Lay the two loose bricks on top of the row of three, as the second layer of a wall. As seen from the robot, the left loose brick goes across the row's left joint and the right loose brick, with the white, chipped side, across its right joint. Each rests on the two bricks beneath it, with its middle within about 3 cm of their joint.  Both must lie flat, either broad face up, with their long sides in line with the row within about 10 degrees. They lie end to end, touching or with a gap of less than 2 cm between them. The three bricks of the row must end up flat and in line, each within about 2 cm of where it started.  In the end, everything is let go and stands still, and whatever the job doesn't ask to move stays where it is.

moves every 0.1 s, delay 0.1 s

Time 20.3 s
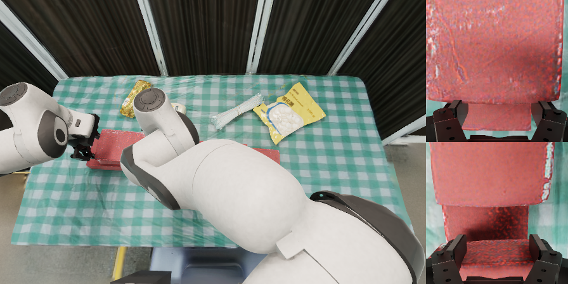C567 R459695320494600499492498400059e526572240 L397693325508600501492501400059e412562230

R479532515502499503500 L506540509
R479520514503499503500 L507528507
R480511513503499503500 L507520506
R480505512503499503500 L507514505
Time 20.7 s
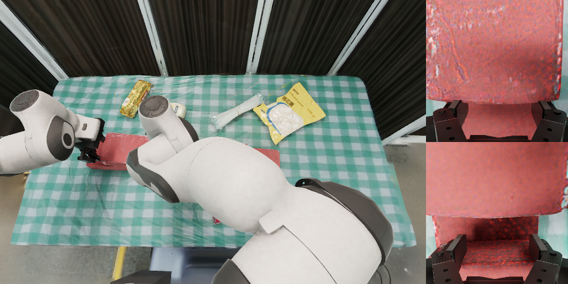C567 R458703321494600498492497400059e524577244 L396701326509600500492501400059e407565236

R480504512503499502500 L508512505
R481504511503499502500 L508512504
R481505511503499502500 L508513504
R481505510502499502500 L508513503
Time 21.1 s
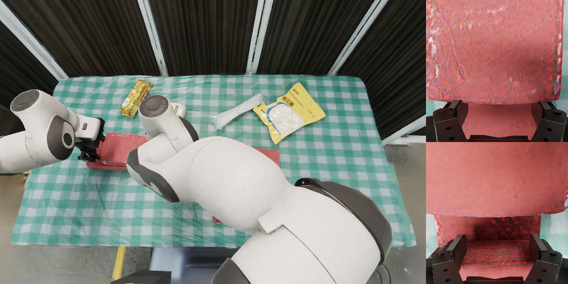C567 R458703321493600498492498400059e524577244 L396701327509600500492501400059e407566237

R480505510502499502500 L508513503
R491504509502499502500 L498513504
R501503509502499502500 L489512504
R507501508502499502500 L483512504
R513500507502499502500 L477512504
R513496504 L478512503
R511491502 L481511503
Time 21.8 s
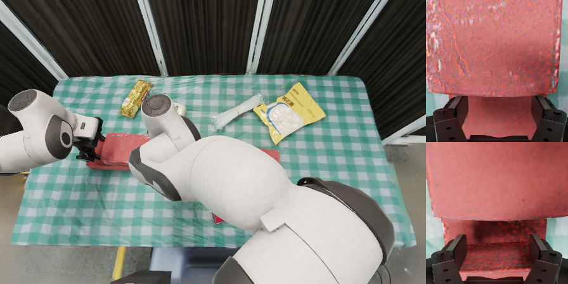C567 R460703323493600500491499400059e524577244 L394702328509600501493501400059e406566237

R507478500 L486511502
R503468499 L489510501
R503457498 L495510500
R505450495 L500510499
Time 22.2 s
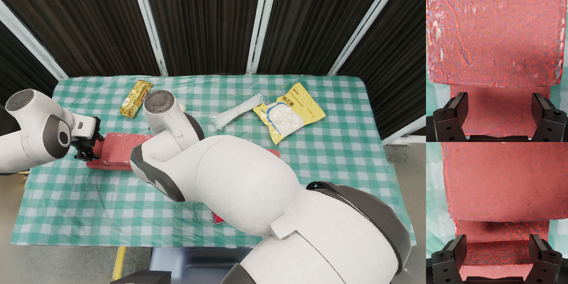C567 R461698324492600502491501400059e526574242 L393702328509600501494501400059e405567238

R507447494498499500526 L509509499
R507447494497499501526 L518507499
R508452494497499501522 L525506499
R508457495497498501513 L529506497
